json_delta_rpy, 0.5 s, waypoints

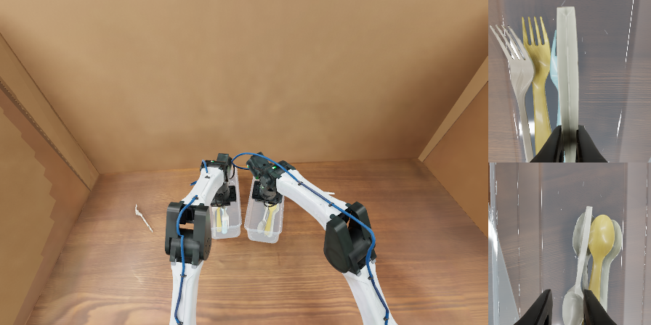R 469 1 125, 37 2 -93, -20 -98 -10, 21. L 486 161 71, 15 1 -99, 6 -100 0, 8. Camera -53 73 843, 71 0 -71, -3 -100 -4

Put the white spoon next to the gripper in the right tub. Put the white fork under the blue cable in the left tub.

{"right": {"position": {"x": 33.4, "y": -88.7, "z": 26.6}, "rotation": {"roll": 13.5, "pitch": 3.6, "yaw": -38.2}, "grip": 0.33}, "left": {"position": {"x": 3.8, "y": -3.6, "z": -24.2}, "rotation": {"roll": 0.1, "pitch": 1.6, "yaw": 0.6}, "grip": 0.23}}
